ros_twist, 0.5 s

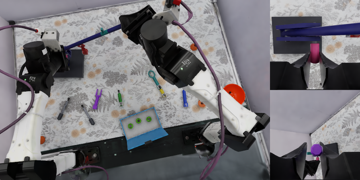R 434 -21 384, 94 18 -27, -13 -55 -83, 26. L 425 258 185, 69 -12 -71, -16 -99 0, 17. Camera 116 9 883, 18 -3 -98, -18 -98 0

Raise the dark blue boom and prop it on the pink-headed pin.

right_twist: {linear: {x: 0.000, y: 0.000, z: 0.000}, angular: {x: 0.00, y: 0.00, z: 0.00}}
right_gripper: {position: 0.026}
left_twist: {linear: {x: 0.000, y: 0.000, z: 0.000}, angular: {x: 0.00, y: 0.00, z: 0.00}}
left_gripper: {position: 0.000}
